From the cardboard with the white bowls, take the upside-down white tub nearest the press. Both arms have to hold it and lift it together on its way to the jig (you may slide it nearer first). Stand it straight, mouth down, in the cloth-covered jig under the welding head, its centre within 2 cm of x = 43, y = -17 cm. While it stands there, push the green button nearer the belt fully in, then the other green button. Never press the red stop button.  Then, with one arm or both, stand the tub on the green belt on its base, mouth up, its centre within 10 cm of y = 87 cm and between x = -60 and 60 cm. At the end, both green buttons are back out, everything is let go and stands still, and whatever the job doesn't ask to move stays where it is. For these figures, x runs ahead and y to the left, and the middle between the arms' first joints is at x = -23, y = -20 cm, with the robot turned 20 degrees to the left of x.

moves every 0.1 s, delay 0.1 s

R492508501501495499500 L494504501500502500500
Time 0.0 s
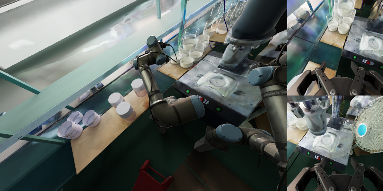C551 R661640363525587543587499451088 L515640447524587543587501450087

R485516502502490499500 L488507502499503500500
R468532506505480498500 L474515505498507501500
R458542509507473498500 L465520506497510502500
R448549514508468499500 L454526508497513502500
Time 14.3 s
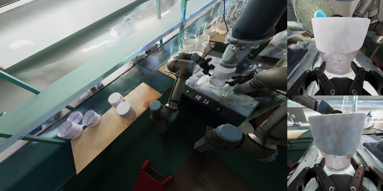C551 R671716422448543574581500558088 L652716448552542426418500442087

R509500488 L447500527507503501489
R506499492 L432499517510504502472
R503499496 L429498505512505503481
L427499491515508503466
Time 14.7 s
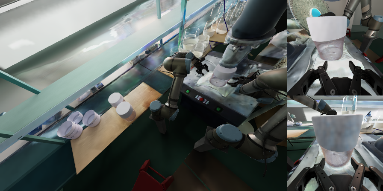C551 R674716418448543574581500558088 L634716455548549428416503446069

L428502485517512503481
L432506476519518502468
L435510472520522501482
L443514467520526500473
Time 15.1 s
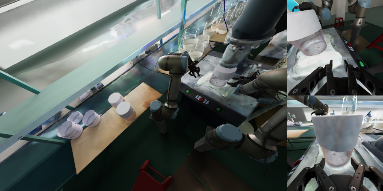C551 R674716418448543574581500558088 L608718449535566433408511462036

L449516466520527500486
L456522466519528499479
L458527467519528498489
L464541472517527497485
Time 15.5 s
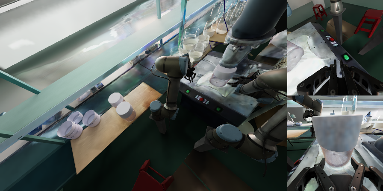C551 R674716418448543574581500558088 L590725438514581443401517499011

L469550475516526497494
L481546484511519498494
L489535490507512499500
L497518497503505499500
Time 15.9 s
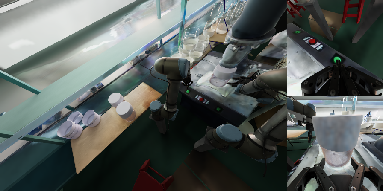C551 R674716418448543574581500558088 L580740430502590457406517530000

L498509497
hold
hold
hold
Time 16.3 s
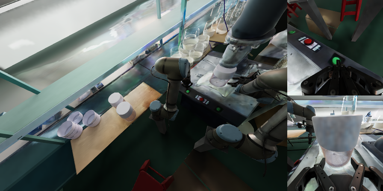C551 R674716418448543574581500558088 L579744429502591458407517534000

L500502498
L500503496
L501506494
L501507492
L501507493
L501507493
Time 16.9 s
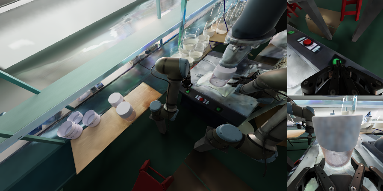C551 R674716418448543574581500558088 L579746427502591458407517534000

L501507493
L501506494
L501505496
L501504498
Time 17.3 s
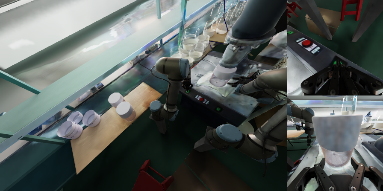C551 R674716418448543574581500558088 L580747425502591458407517534000

L501503499
hold
L500502500
hold
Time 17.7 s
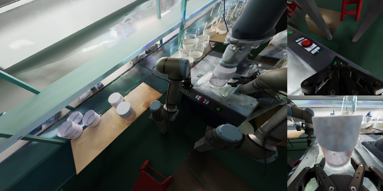C551 R674716418448543574581500558088 L580748425502591458407517534000

hold
L501501501
L501502501
L501502501
hold
L500500500
hold
L500499500
L499498500
hold
L499491493
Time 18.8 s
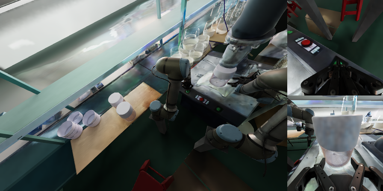C551 R674716418448543574581500558088 L580749425502591458407517534000

L499485486
L507475468
L514472455
L526476444
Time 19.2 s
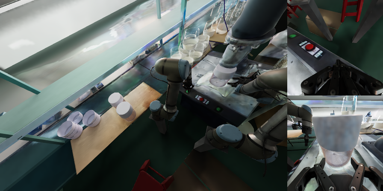C551 R674716418448543574581500558088 L581743418502591458407517534000

L532483443
L539490442
L540493443
L542496444
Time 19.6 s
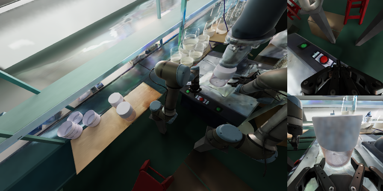C551 R674716418448543574581500558088 L593737397502591458407517534000

L544498446
L545501446
L545502447
L546504448
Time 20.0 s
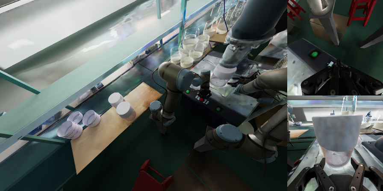C551 R674716418448543574581500558088 L608736377502591458407517534000

L548506450
L551511458
L554514467
L544514486
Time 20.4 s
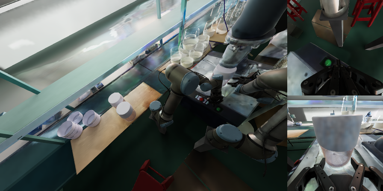C551 R674716418448543574581500558088 L626739360502591458407517534000

L532513499
L514507505
L507503502
L500500500
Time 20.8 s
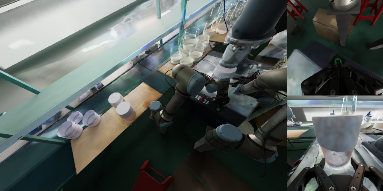C551 R674716418448543574581500558088 L636743358502591458407517534000

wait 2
L500503498
L501507496
L501510493
L501510493
L500509493
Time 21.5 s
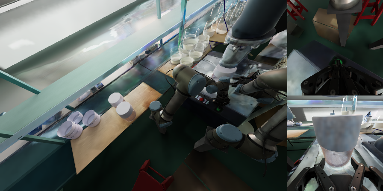C551 R674716418448543574581500558088 L637745357502591458407517534000

L501509493
L500507494
L500506496
L500505498
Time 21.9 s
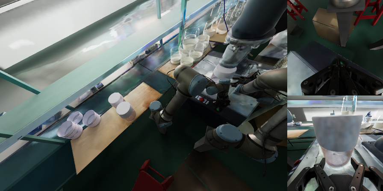C551 R674716418448543574581500558088 L637748355502591458407517534000

L500505499
L500503499
L500502500
L501501500
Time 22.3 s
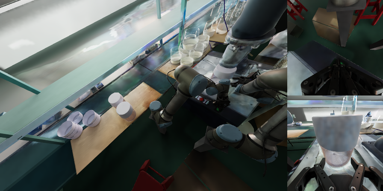C551 R674716418448543574581500558088 L637749354502591458407517534000

L501501500
L501501500
L500501500
L501502501
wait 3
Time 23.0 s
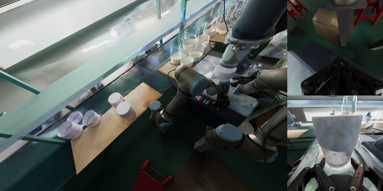C551 R674716418448543574581500558088 L638750354502591458407517534000

L501501501
L501501501
L500500500
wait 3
L496490500499498500514
L492480500499497500500
L482460507497492501516
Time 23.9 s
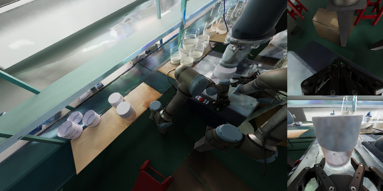C551 R674716418448543574581500558088 L637748354502590457407517533006

L475449514495488502500
L469446530492482502516
L468453540491480502514
L468464554491478502527
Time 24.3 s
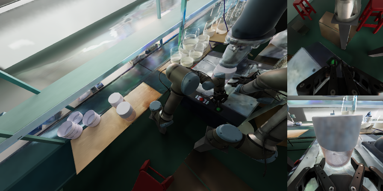C551 R674716418448543574581500558088 L628732361507587452403517516022

L470471558490478502515
L472479564489478501525
L475482565489479500513
L478485567489480500522
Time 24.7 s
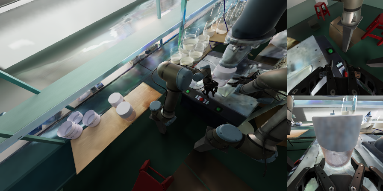C551 R674716418448543574581500558088 L618722382520581445402515487048

L481487568488481500511
L486489570486483499518
L489491572486485498509
L495494572485487498514
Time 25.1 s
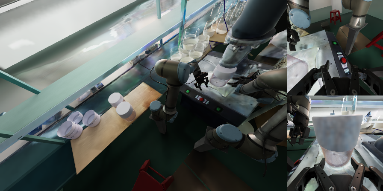C551 R674716418448543574581500558088 L612717407534572439408511462068

L499496572485488498507
L507498572484490497511
L512498571484491496505
L526499566485493496508
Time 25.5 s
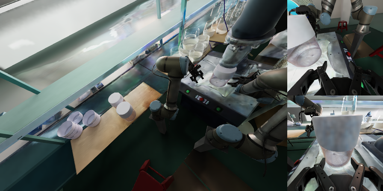C551 R674716418448543574581500558088 L613716433545558432415505448081

L536499561487495497500
L552500547491497497500
L560500535494499498500
L566500511497499498500
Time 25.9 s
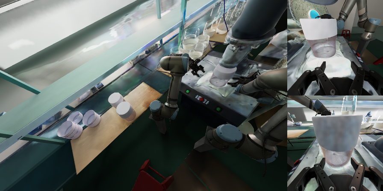C551 R674716418448543574581500558088 L627715454551545427418500443087

L567500498498500499500
L550501483
L534500482
L513500487
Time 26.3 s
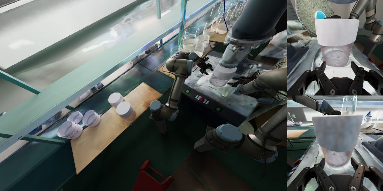C551 R674716418448543574581500558088 L648716453552543426418500442087

L506498494
hold
hold
hold
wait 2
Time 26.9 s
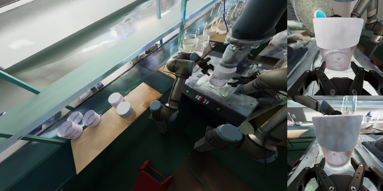C551 R674716418448543574581500558088 L651716450552543426418499443087

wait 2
R496498505 L504500495
R491497510 L507500490
R491497510 L507500489
R494499506 L505500493
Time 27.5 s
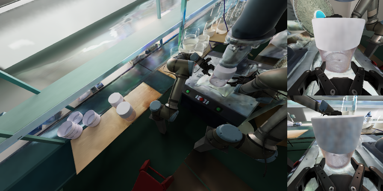C551 R672715420448543574582500558088 L652715448552543426418500442087

R498500503 L503500497
R497500503 L502500497
R498501503 L502500497
R497501503 L502500496
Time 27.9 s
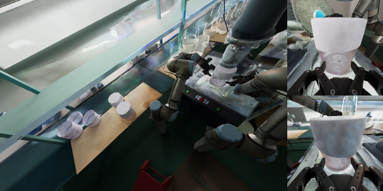C551 R671715421448543574582500558088 L653715447552543426418500442087

R497501502 L502500496
R497500502 L502500496
R497500501 L502500496
R497500501 L502500496
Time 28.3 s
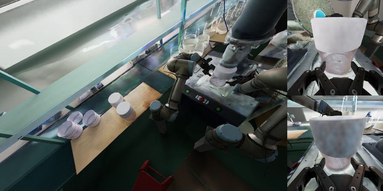C551 R671715421448543574582500558088 L653715447552543426419500442088

R498500501 L502500496
R498500502 L502500496
R498500502 L502500496
R498500502 L502500496
R498499501 L501499497
R498499501 L501499497
R498491501 L501491497
R498483501 L501483497
R498474501 L501474497
R498471502 L502472497
R498480502 L502481498
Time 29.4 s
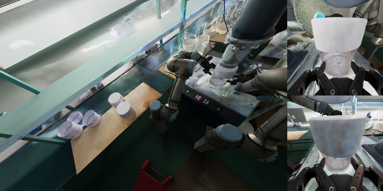C551 R671709421448543574582500558088 L653709447552543426418499442087

R498491502 L502492498
R498499501 L502499497
R498500501 L501500497
R498500501 L501500497
R498500501 L501500497
R498500501 L502500497
R498500501 L502500497
R490499494 L493500490
R481499487 L484500483
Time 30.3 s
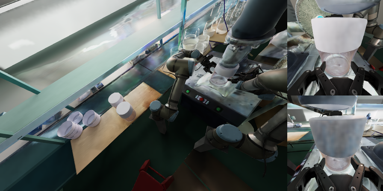C551 R671706421448543574582500558088 L653706447552543426418500442087

R463499474 L465499470
R451498466 L453499463
R440497461 L442498458
R438497462 L440498459
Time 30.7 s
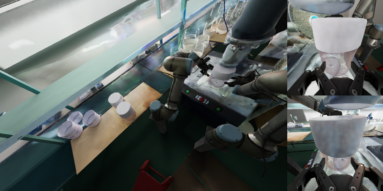C551 R658705411448543574582500558088 L640706437552543426418500442087

R436497467 L437497464499499500500
R434497470 L435497467
R432496477501498501500 L432496474
R430495481 L430496478500499500500
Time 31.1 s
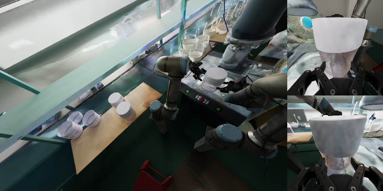C551 R635704399448543574582500558088 L617705425553542426419499441087

R429494492500497500500 L428495489
R429494499 L428495496500498500500
R430494509499497501500 L428494506499497501500
R431494514498496503500 L428494510498496502500
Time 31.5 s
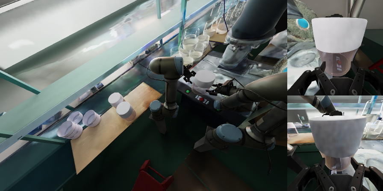C551 R610703397446543572580500560088 L591703422555542428420500440087

R433494522496495505500 L429495517496495505500
R434495525495494507500 L430496520494495507500
R436496530493493509500 L431497524491493509500
R437497532492492511500 L432497525490493509500
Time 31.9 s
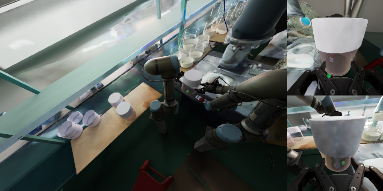C551 R585701405438542567576509565088 L565701428557542429425491435087

R438498535490492512500 L433498528488492510500
R438499536489492513500 L433498529486491511500
R440500538487491514500 L435499530484490511500
R442500539486491515500 L437499531483490511500
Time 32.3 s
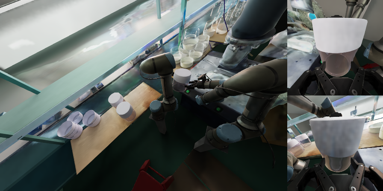C551 R563700417426539555566528570088 L541700439559539429434472430087

R455500532489493513500 L451500525486492509500
R466500524492495509500 L464499519488494506500
R483500511496497505500 L483500509494497503500
R492500505498499502500 L493500504497498501500
